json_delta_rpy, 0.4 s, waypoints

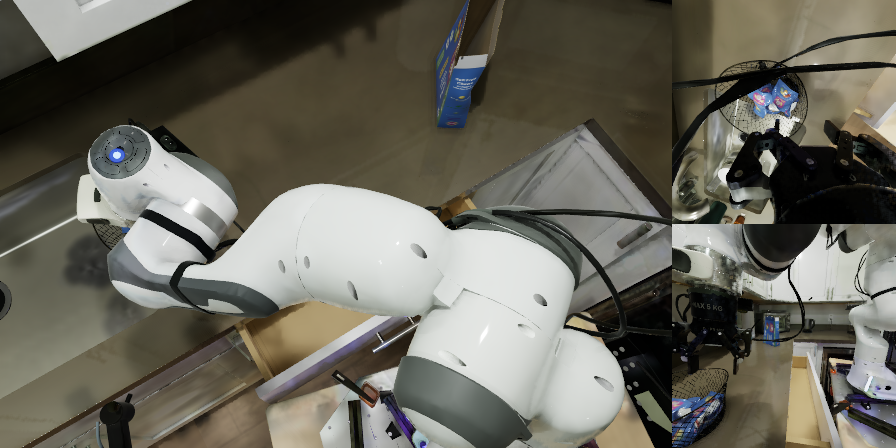R 429 414 147, 10 11 -99, -83 -54 -14, 78. Camera 33 228 1068, 34 -10 -94, -28 -96 0

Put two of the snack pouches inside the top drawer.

{"arm": {"position": {"x": 64.2, "y": 32.8, "z": -11.1}, "rotation": {"roll": -4.3, "pitch": -6.3, "yaw": -0.3}, "grip": 0.88}}
